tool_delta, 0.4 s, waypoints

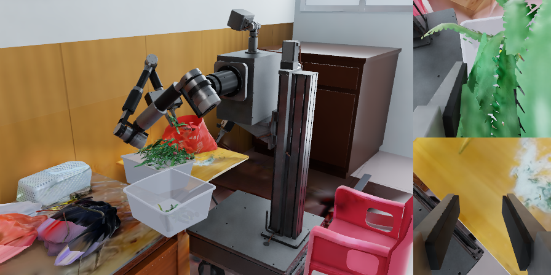R 65 751 2020, -52 83 -22, -11 19 98, 27. L -146 498 1548, 40 77 -50, -78 0 -63, 22. Camera 896, 0 34 94, 100 0 0

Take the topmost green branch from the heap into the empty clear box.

R500500500500500500499 L426518616519509487478
